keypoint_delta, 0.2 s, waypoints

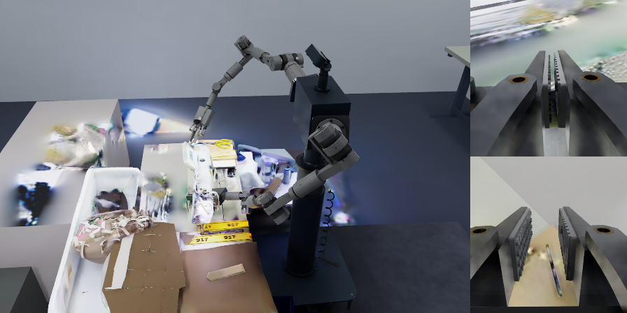R -243 1270 2028, -42 71 -56, -80 0 60, 20. L -227 1343 1599, -86 34 37, 39 1 92, 3. Camera 1365, 0 56 83, 100 0 0

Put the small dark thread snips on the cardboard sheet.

R499499504504500497497500503 L524501492501501500498501491
